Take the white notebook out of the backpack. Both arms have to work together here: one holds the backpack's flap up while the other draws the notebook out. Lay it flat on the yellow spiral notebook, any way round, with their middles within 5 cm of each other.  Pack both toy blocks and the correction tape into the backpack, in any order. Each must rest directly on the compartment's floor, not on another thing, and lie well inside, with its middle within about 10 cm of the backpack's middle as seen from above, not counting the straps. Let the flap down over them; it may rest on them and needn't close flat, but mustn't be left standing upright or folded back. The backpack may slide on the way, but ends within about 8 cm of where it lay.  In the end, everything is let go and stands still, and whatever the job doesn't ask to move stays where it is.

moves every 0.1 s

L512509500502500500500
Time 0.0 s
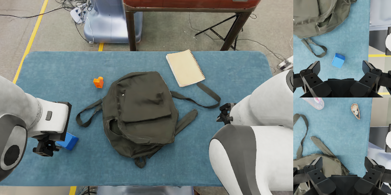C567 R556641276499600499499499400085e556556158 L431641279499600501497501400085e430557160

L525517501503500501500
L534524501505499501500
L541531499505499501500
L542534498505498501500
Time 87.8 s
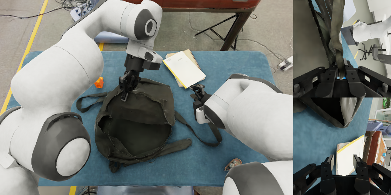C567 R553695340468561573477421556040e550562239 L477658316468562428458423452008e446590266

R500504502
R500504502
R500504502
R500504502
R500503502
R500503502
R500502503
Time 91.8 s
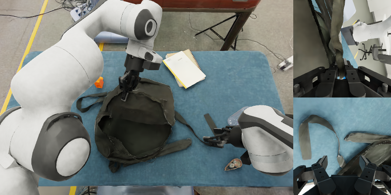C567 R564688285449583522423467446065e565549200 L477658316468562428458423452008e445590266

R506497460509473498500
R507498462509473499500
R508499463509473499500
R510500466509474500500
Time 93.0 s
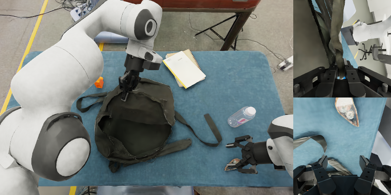C567 R581693265441581499488489401065e569551207 L477658316468562428458423452008e445590266

R539518486504471503500
R537517487504473503500
R533515488503476503500
R528512489502479503500
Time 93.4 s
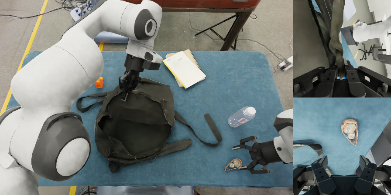C567 R591697263441580489513495401065e569554220 L477658316468562428458423452008e445590266

R519508491501485503500
R515505492501488503500
R513504493501489503500
R512503493501490503500
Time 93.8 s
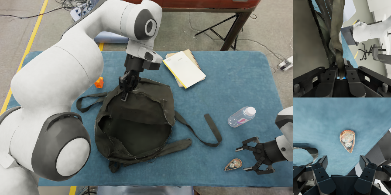C567 R596699261442580483524498403065e570557227 L477658316468562428458423452008e445590266

R511502493501491503500
R510502493501491502500
R510502494501491502500
R509502494500491502500
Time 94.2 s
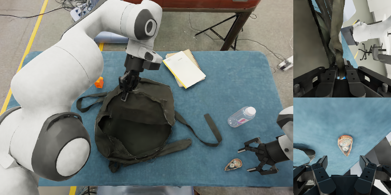C567 R599700260443580481532500405065e571558230 L477658316468562428458423452008e445590266

R506501495500493502500
R504501496499496502500
R502500496499497502500
R501499496499498502500
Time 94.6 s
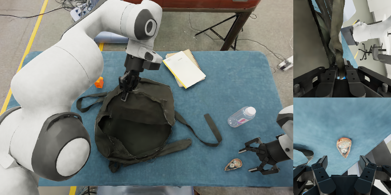C567 R601701260443580479535500406065e571559231 L477658316468562428458423452008e445590266

R500498496
R500498496
R500498497
R500499498
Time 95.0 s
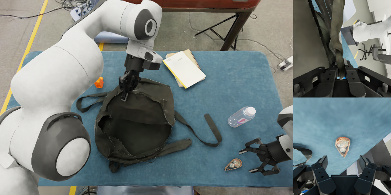C567 R601701259442579478536500407065e572559231 L477658316469562428458423452008e445590266

hold
hold
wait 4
R498509500
R495516500
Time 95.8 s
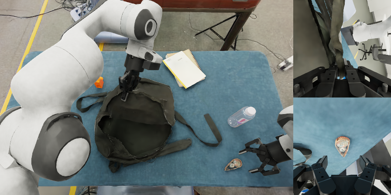C567 R600701259442578477537500407065e572560232 L477658316469562428458423452008e445590266

R495518500
R494521501
R496522503
R498519504502502498500
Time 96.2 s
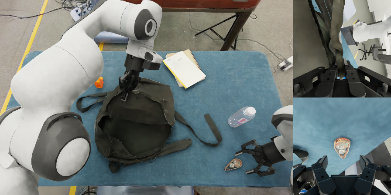C567 R598705258441577475538499407065e572562235 L477658316469562428458423452008e445590266

R499518503502502498500
R500516503502502498500
R500515504503502498500
R500515504503502497500
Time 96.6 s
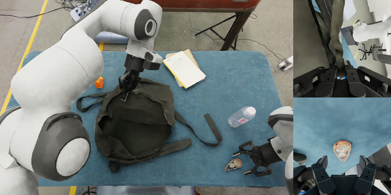C567 R597708258441576475538499407065e572563238 L477658316469562428458423452008e445590266

R500515504503502497500
R499514503502502497500
R500512503502502497500
R501509502502502497500
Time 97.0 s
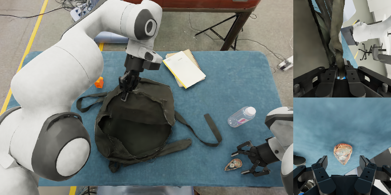C567 R596710258441577474538499408065e572564239 L477658316469562428458423452008e445590266

R502507503502502497500
R502506503503503498500
R502506504503503498500
R502506503503503498500
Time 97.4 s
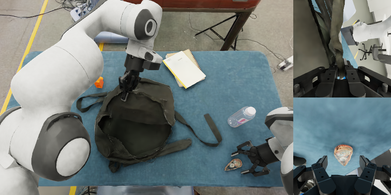C567 R597711258441577476537500407065e572564240 L477658316469562428458423452008e445590266

R501505502502502498500
R499504500
R498502499
R498501499
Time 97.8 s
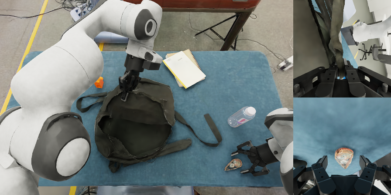C567 R597712259442578478536500407065e573565240 L477658316469562428458423452008e445590266

hold
hold
hold
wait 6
R500499501500500500460
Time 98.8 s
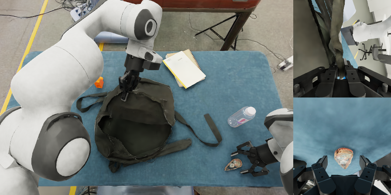C567 R597712258442578478536500407064e573565240 L477658316469562428458423452008e445590266

R500499501500500500460
R500499501500500500460
R500499501500500500460
R500499501500500500460
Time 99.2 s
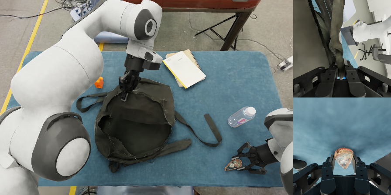C567 R597712259442578478536500407035e573565240 L477658316469562428458423452008e445590266

R499499500500500500465
R499499500500500500465
R499499500500500500465
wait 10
R496486498
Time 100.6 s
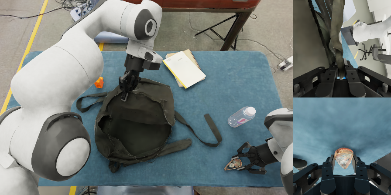C567 R596712259442578478536501407035e572564239 L477658316469562428458423452008e445590266

R491472497
R484463497499502500490
R478457498499504500490
R469461502499510501490
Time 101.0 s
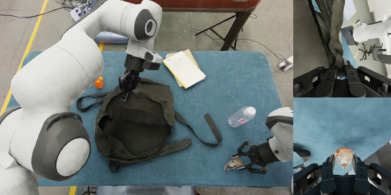C567 R593704259442579479534500406035e570559231 L477658316469562428458423452008e445590266

R462468505499515501490
R456478508499520501490
R454486511499524501490
R466493510500519500490
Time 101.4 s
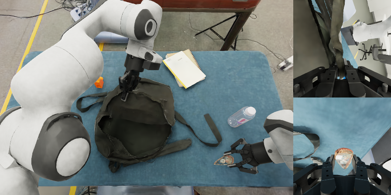C567 R581698262438578490516500401035e568553218 L477658316469562428458423452008e445590266

R465495511500520500490
R464496514500522499490
R471497513500518499490
R467496514500519499490
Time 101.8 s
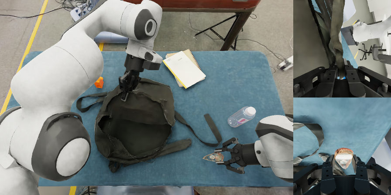C567 R570697265437578501498500400035e567551211 L477658316469562428458423452008e445590266

R464495516500522499490
R472496513500518499490
R468495513499519500490
R465495516499522500490
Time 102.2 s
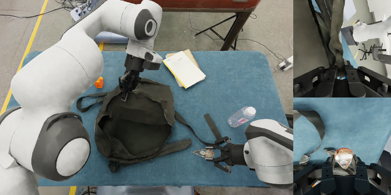C567 R561697269439578513478500402035e566550204 L477658316469562428458423452008e445590266

R473496513500518499490
R468496513499518499490
R466495515499521499490
R473495514500517500490
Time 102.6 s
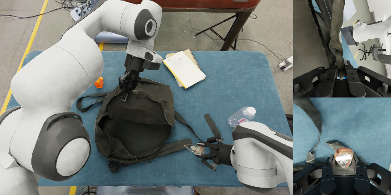C567 R551696273443578525460500409035e564549200 L477658316469562428458423452008e445590266

R468496514499517500490
R466497516499518500490
R470498515499516499490
R466500515499514499490
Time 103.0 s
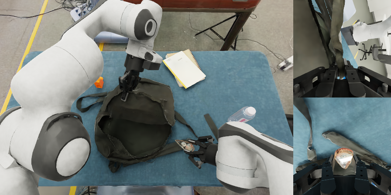C567 R541696275448578534444499417035e561549200 L477658316469562428458423452008e445590266

R463501516500514499490
R466501518501513499490
R463503521501512498490
R462506524500512498490
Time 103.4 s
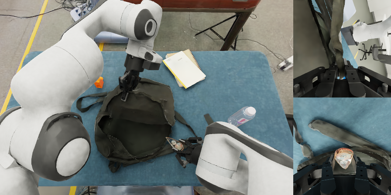C567 R529695277453578542432498427035e558549201 L477658316469562428458423452008e445590266

R463508525500511498490
R461510527499511498490
R459512529499512498490
R465512527499510497490
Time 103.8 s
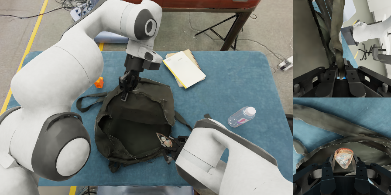C567 R518695281458577548423498436035e552549206 L477658316469562428458423452008e445590266

R467516530499509497490
R470519534499509497490
R474522538500507498490
R478525540500506498490
